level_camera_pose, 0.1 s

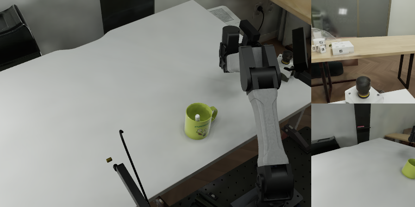R 411 877 1066, 94 5 34, 34 -1 -94, 68. Camera 994, 0 73 68, 100 0 0
R603719517594505534534499406068

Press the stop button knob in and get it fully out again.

R600720515593509537537497407068
